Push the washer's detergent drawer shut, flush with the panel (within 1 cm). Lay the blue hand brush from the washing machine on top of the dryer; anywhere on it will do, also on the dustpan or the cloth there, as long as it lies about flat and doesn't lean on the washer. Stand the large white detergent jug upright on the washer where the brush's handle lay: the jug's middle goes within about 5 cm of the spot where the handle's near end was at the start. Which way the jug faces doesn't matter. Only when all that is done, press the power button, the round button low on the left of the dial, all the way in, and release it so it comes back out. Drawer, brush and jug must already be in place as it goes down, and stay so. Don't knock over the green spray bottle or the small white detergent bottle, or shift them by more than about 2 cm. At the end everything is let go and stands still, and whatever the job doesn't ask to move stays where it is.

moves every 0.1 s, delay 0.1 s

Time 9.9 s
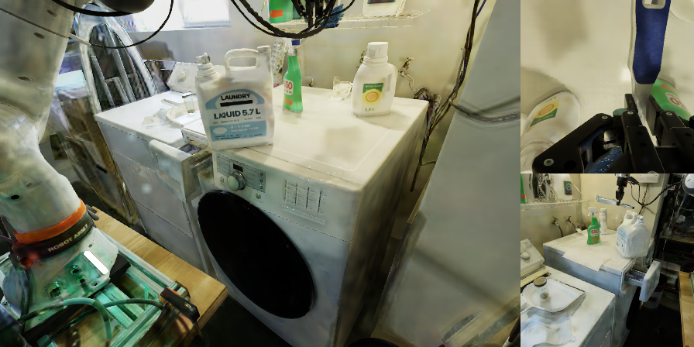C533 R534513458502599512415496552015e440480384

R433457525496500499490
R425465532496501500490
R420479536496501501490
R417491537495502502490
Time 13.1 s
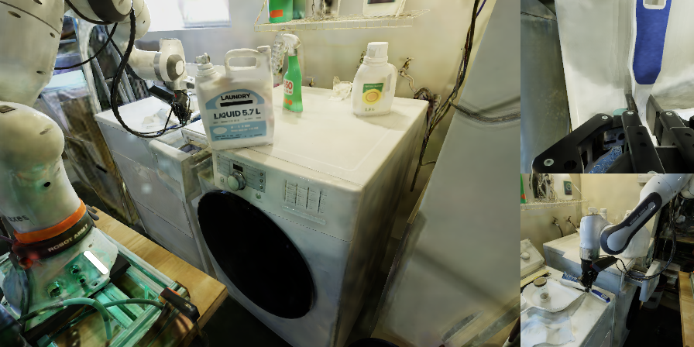C533 R404601521487599508427485567015e408481410

R504503497501502498490
R504503497
R504503497
R504503497
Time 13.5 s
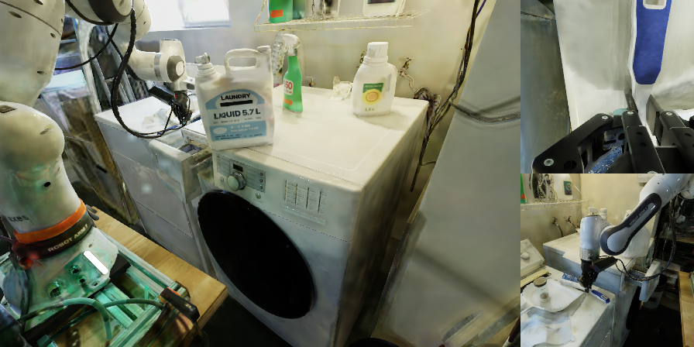C533 R404601521487599509428485567015e408482410

R503503496
R502502496
R501501495
R500500495
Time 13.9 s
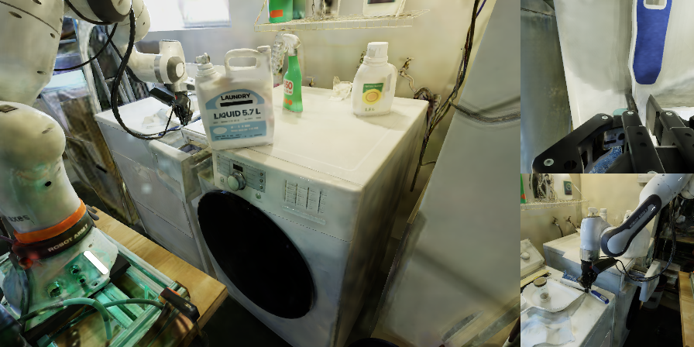C533 R405602522489599510428485568015e407482410

R500498495
R499497496
R499497497
R500497498
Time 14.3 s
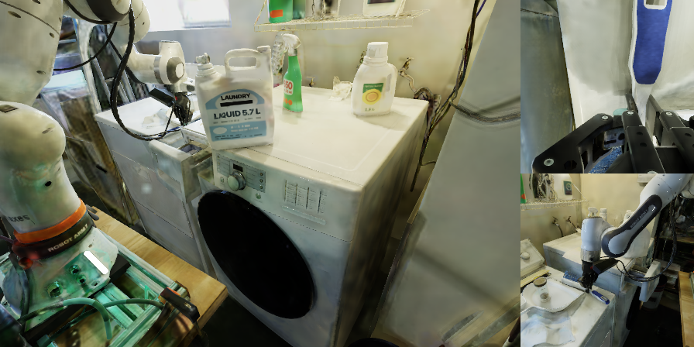C533 R405603521489599509428486568015e407481410

R500497500
R500498501
hold
hold
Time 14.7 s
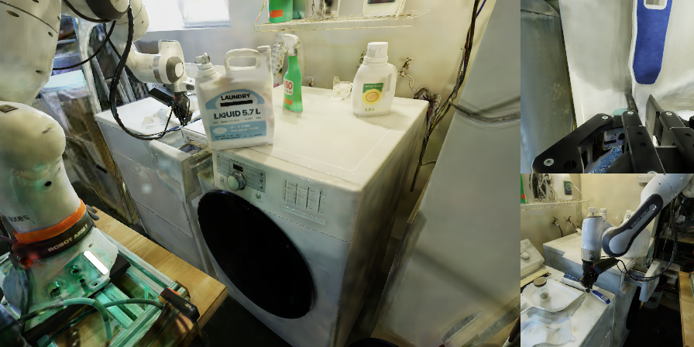C533 R405602520489599509428486568015e407481410

hold
hold
R500499500500500500534
R500498500500500500534
R500497500500500500533
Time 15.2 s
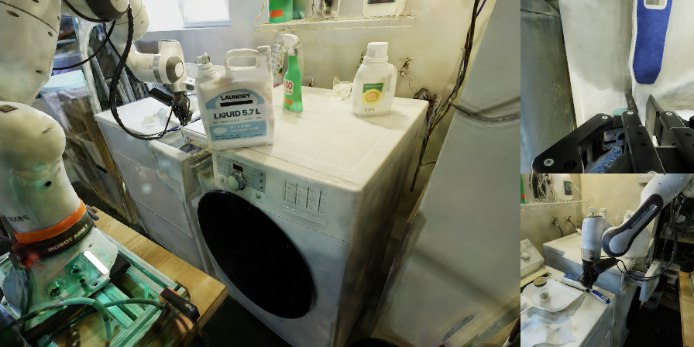C533 R405602520489599510428486568015e407481410

R500497500500500500524
R500485499500500500514
R501474498499500500505
R503454493499501500500
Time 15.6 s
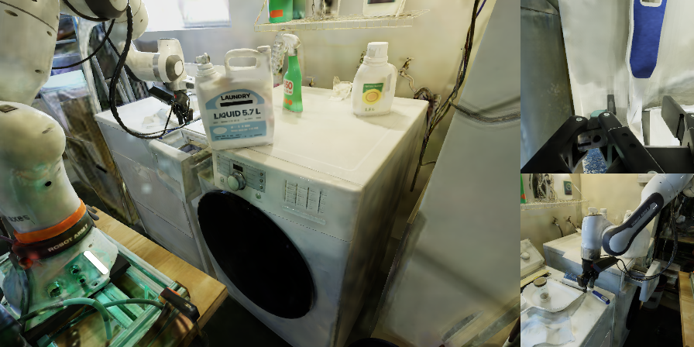C533 R405600521490599511428485568049e406479409

R504438488497503500500
R512426478496506499527
R520420469495509499527
R528421460495510498525
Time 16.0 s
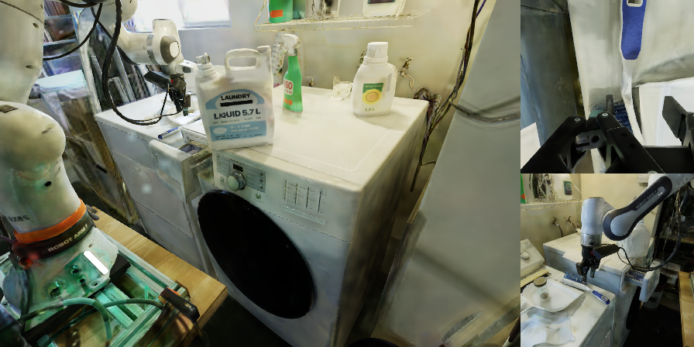C533 R408583519492599510430487571056e404472402

R534425453495512498515
R538431449495512498506
R539434448495512499500
R540436448495512499500
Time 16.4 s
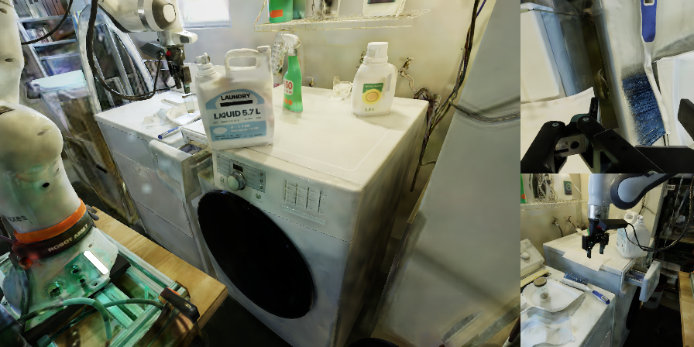C533 R417561511496600508438491578076e401463391

R541437449496512499500
R540438450496512500500
R540439450496512500500
R540439450496513500500
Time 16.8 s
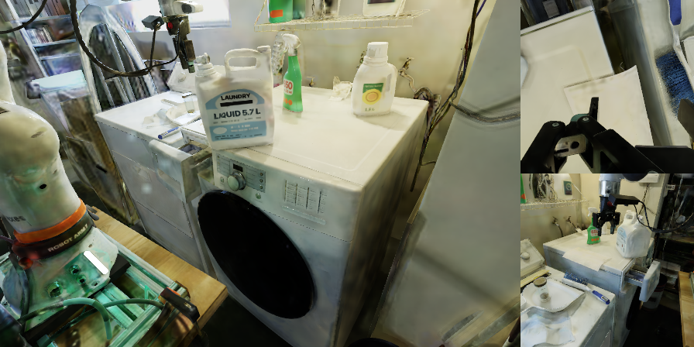C533 R432538494500600505449496586076e398456377

R540439452496513500500
R541440453497513500500
R542441453497512501500
R545448450497513501500
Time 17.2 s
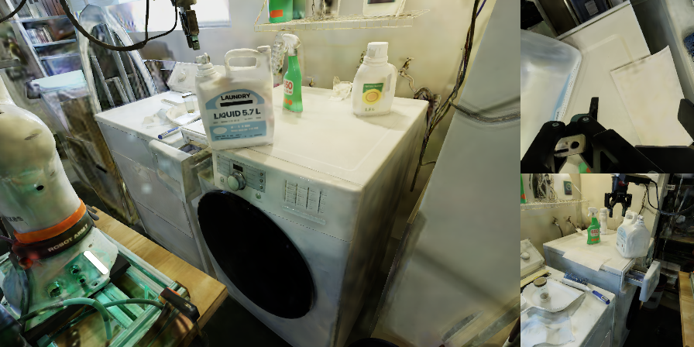C533 R446520479502600502462499592076e395453368

R548455448497513501500
R549470447498512501500
R550483447498511502500
R548499450498510502500
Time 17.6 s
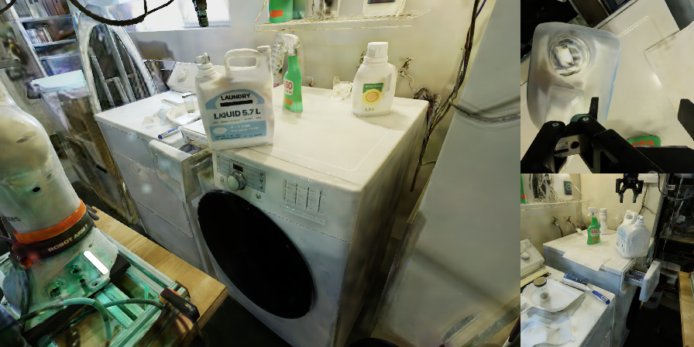C533 R460506462502600501476500597076e394452362

R546511453499509503500
R536519462499506503500
R528522471500504502500
R516517486
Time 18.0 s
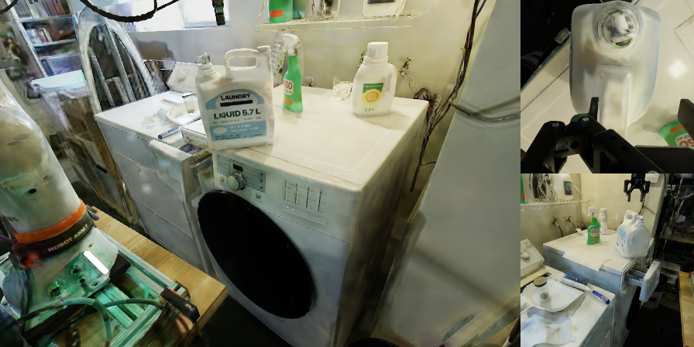C533 R474507447501600499488501599076e395452359

R508510496
R502505502
R501502504501497500500
R501502505501497500500
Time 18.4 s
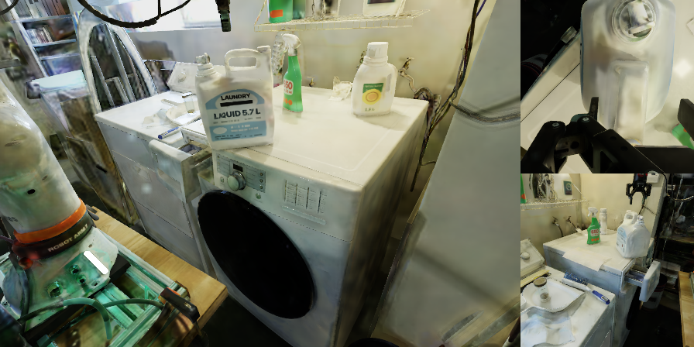C533 R477510444500600499491501600076e395452358

R502503505501497500500
R502503505
R502503503
R502502502
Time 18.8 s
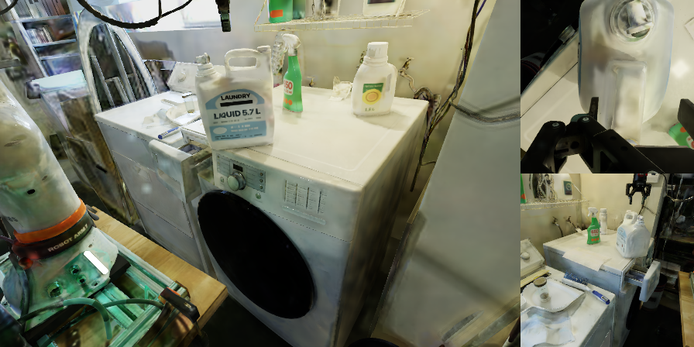C533 R477510445500600500489500599076e394452358

R502501501
R502501501
R502500501
R501500502
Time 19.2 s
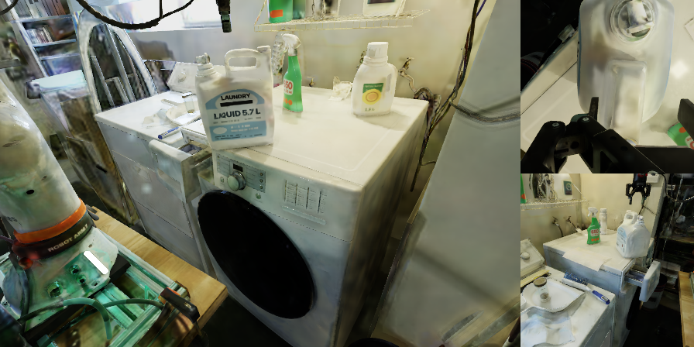C533 R477511445500600500488500599076e394452358

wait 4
R501498501
R501498501
hold
hold
hold
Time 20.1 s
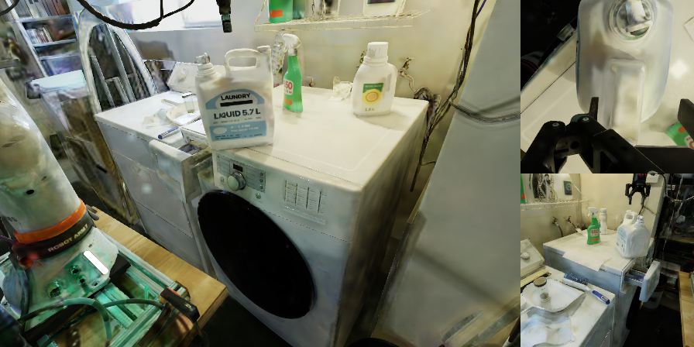C533 R477511445500600500488500599076e395452358

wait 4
R499511500
R500522501500501500500
R500534501
R500543502500502500500
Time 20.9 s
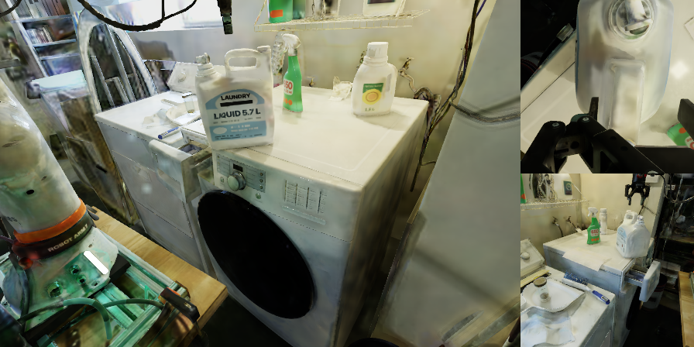C533 R478513446500600500488500599076e395452359

R499543501
R498539500
R497530499
R496523498
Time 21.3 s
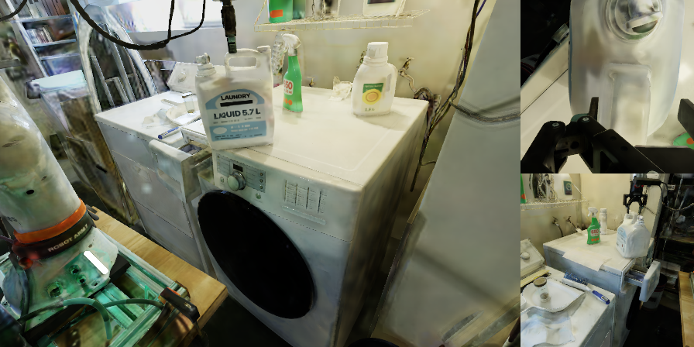C533 R479524447499600499488501599076e396452360

R496516498501501499484
R496511498501501499484
R496508498502501499472
R496506499502501499483
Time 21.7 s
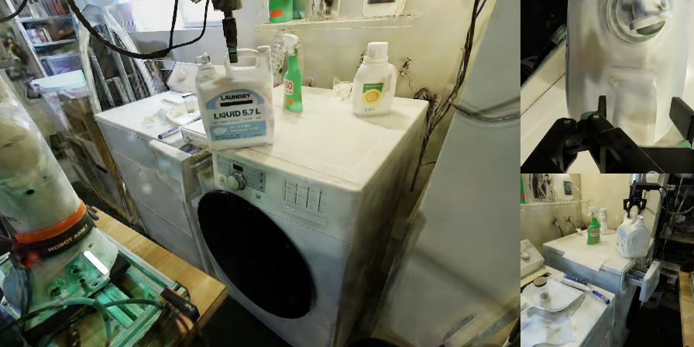C533 R478528447499600499489501599061e397452360

R497506498501501499460
R497505497501501498460
R497504498501501498460
R496504499501501498467
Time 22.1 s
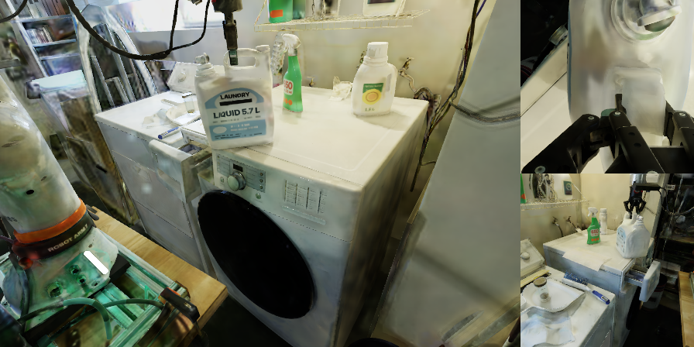C533 R479529446498600499489501599032e397452360

R496504499501501498470
R496504499501501498471
R496501499501500499471
R496498499500500499471
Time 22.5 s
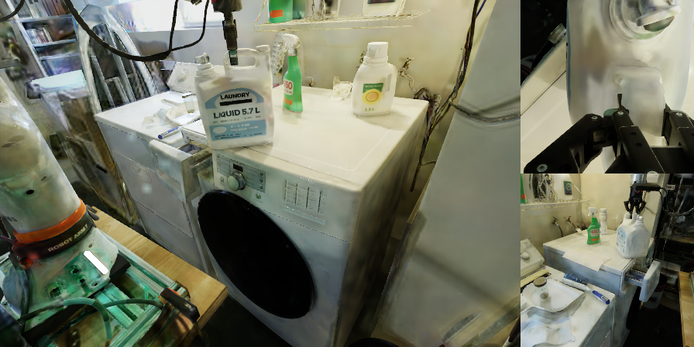C533 R479529446500600500490500599029e396452360

R496492499
R495486498
R495478498
R495470498
R496470498
R496470498
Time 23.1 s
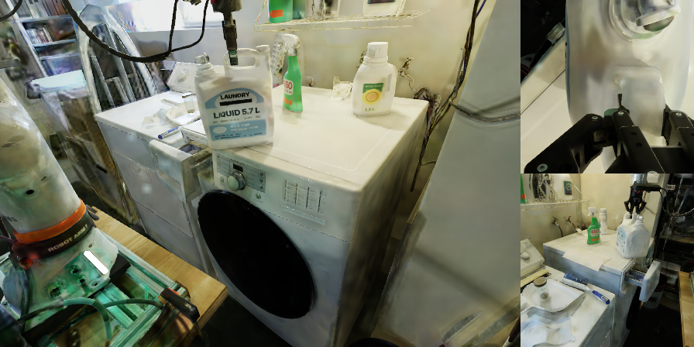C533 R479529447500600501490499600028e395452359

R497470498
R497470498
R497470498
R499470498
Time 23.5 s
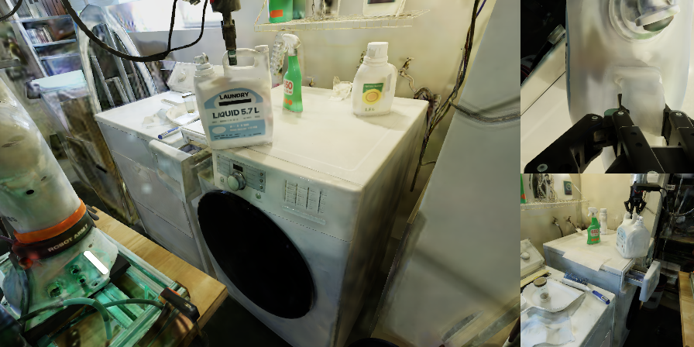C533 R478529446499600500490500599029e395452359

R501471499
R504473500
R505478501
R505485501
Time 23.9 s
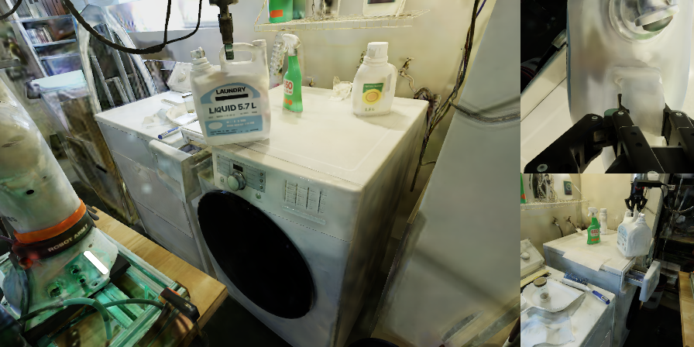C533 R476524446499600499490501599029e395452359

R504495500
R503502499
R502506499
R502507499
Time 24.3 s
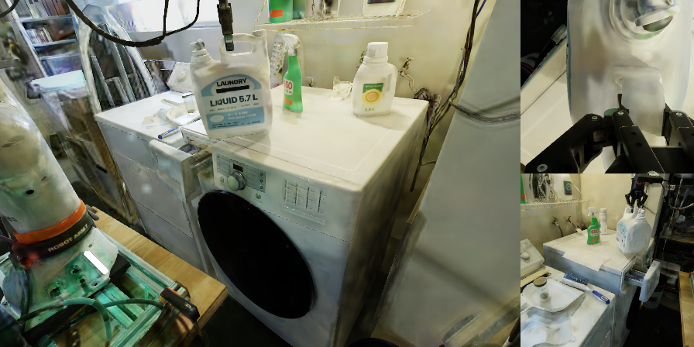C533 R477520446500600500490500599029e394452358

R501506501
R501505501
R500504502
R500502502
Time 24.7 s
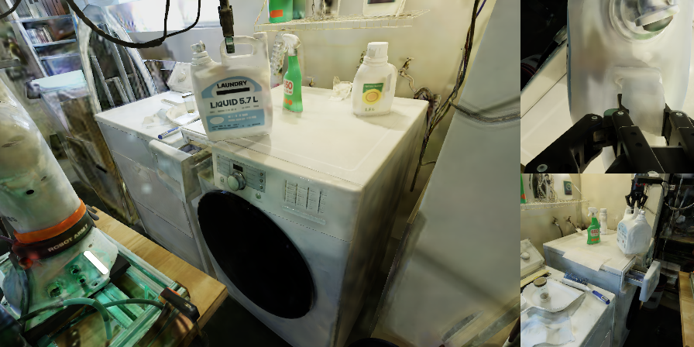C533 R477521446500600499490501600029e395452359

R500500502
R501499502
R501499502
R501499501
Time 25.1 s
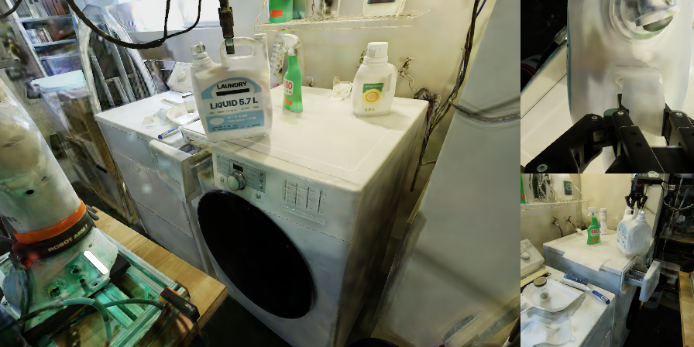C533 R477522446500600499490501599029e395452359

hold
hold
hold
hold
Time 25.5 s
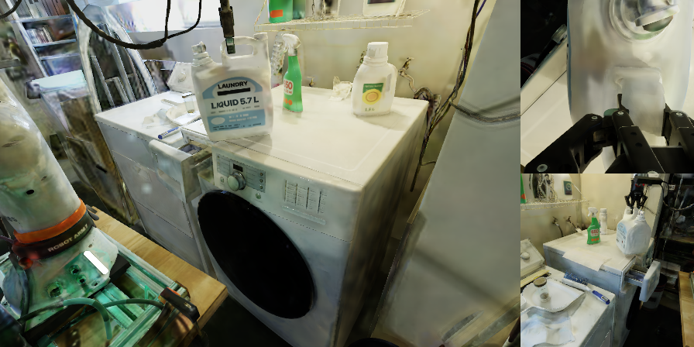C533 R478521446500600500490500599029e395452359

hold
R509500498
R518500496
R533500494
R547500493
R561500493
R571499493
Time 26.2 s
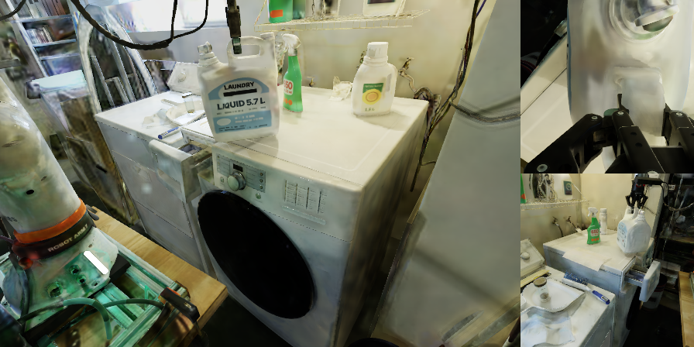C533 R484522443500600501491499600029e397452360

R577499494
R578499495
R572500496499498502490
R566500497498498503490
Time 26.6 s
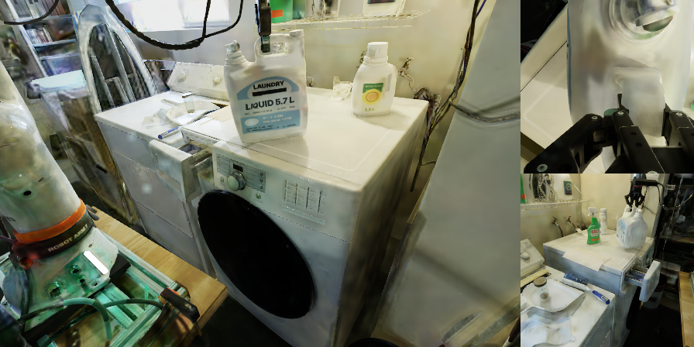C533 R504522440502600501492499600029e407455365

R552508499498498504490
R540515501499498504490
R525519503500498504490
R513521504500498504490
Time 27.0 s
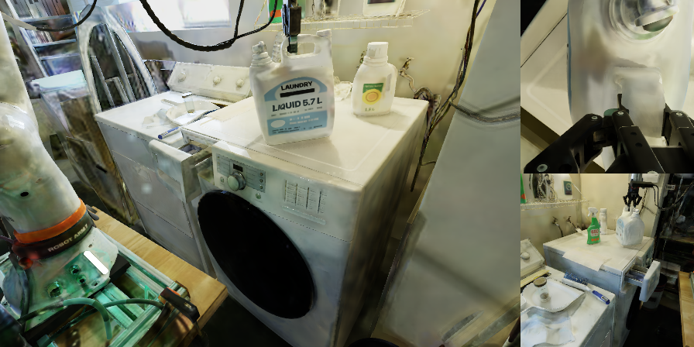C533 R519523438503600500492500600029e416459371

R506519505501498504490
R503516506501498503490
R503514505502498502490
R502517505502498502490
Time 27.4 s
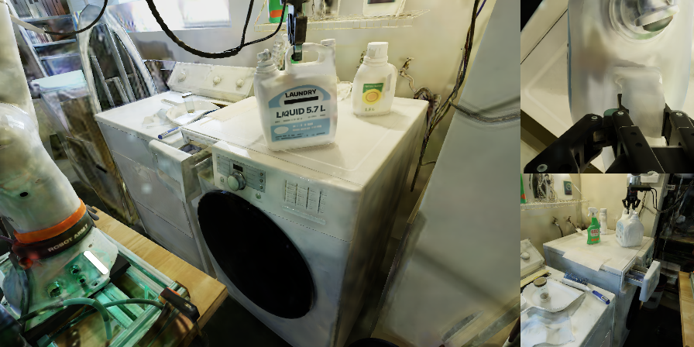C533 R522528437502600498492502600029e419461373

R502517505502498502490
R501517505502498503490
R500517504501498503490
R500516504501499503490
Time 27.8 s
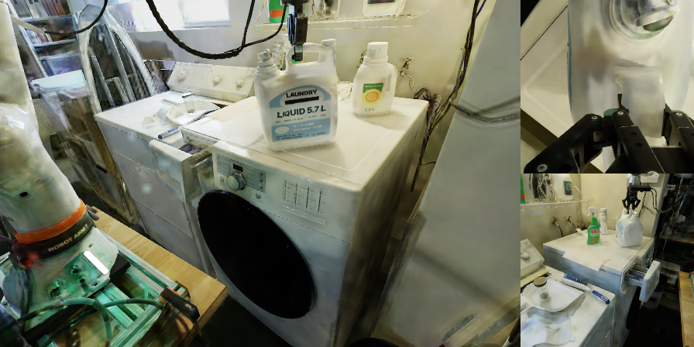C533 R522529438502600499491501600029e420461373

R500516504501499503490
R500516504501499503490
R499516504501499503490
R498515504501499503490
R497511504500499503540
R497509504500499502540
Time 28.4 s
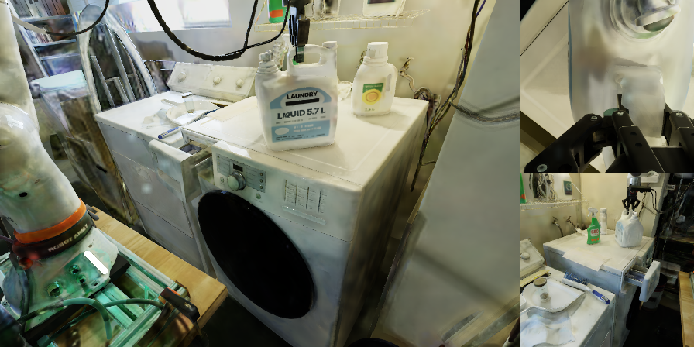C533 R523529438502600500490500600029e420461373

R497504504500499502540
R497501502499500502540
R497495498498500503540
R497492494497501503532
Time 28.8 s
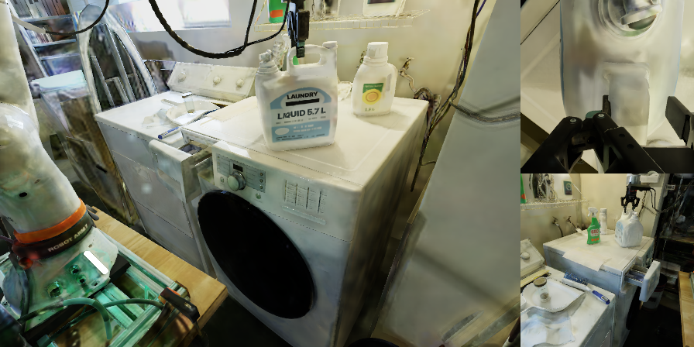C533 R523527440503600502489498599056e420461373

R496485491497501504523
R495480490496501505513
R495480490496501505500
R496482490496501505500
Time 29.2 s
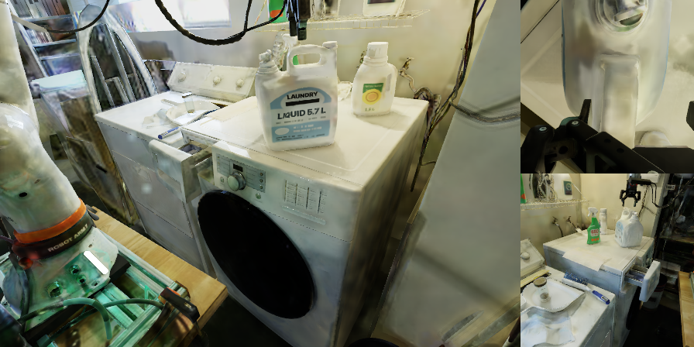C533 R523517441504600503489497599088e420461373

R498495491496501505500
R500506492496501505500
R501516492496501505500
R501520492496501505500
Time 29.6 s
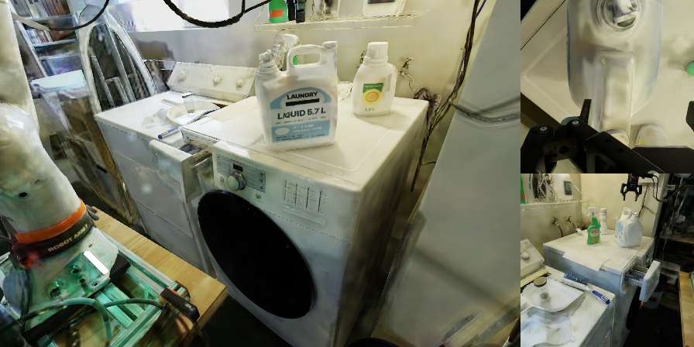C533 R522509441504600504489497599088e420462373

R500520492496501505500
R499518492496501505500
R500515493497501504500
R500510495498501502500
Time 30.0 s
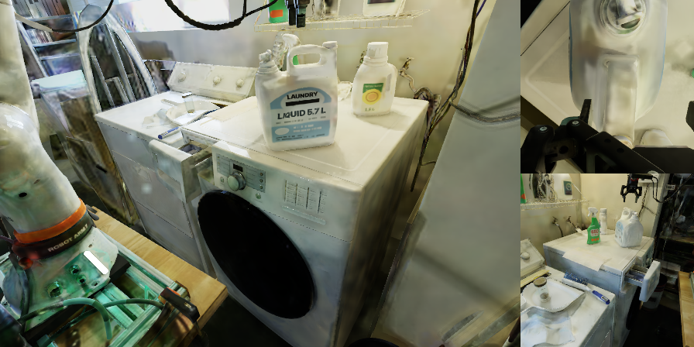C533 R522513440501600502489499599088e422462374

R500504497
R499499498
R498497499
R498497499
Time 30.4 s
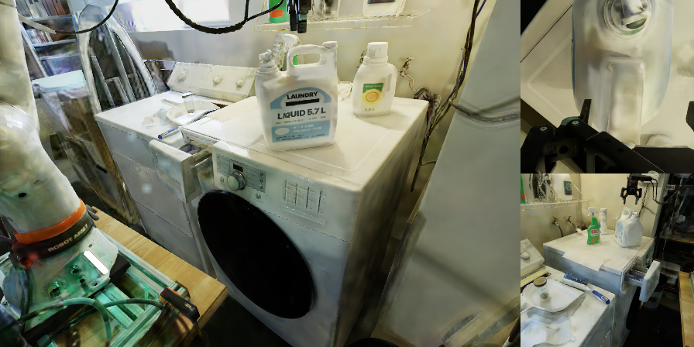C533 R522515439499600500490500599088e423463375

R498498499
R498499499
R498499499
R498499499
R498500499
R498500499
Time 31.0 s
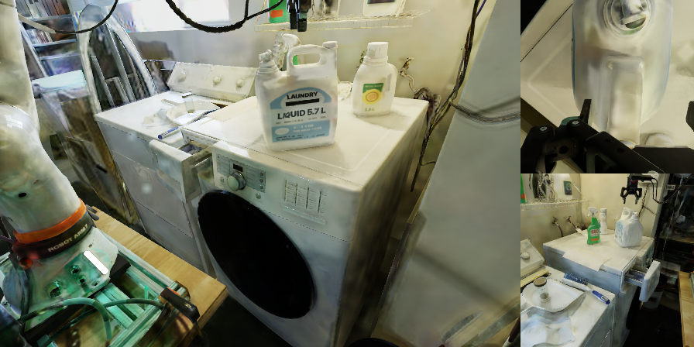C533 R522514439500600501490499599088e423463374

R498501499
R498501499
R498502499
R499502499
R499501498
R500501499
